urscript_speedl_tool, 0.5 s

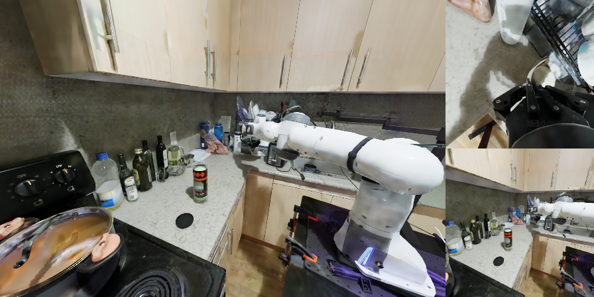R 279 431 1207, -2 92 38, 84 -19 50, 5. Camera 523, 1 33 94, 100 -2 0

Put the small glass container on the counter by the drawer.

speedl(in_tool([-0.043, -0.099, -0.040, 0.09, 0.05, -0.26]), a=5)
rq_move(254)
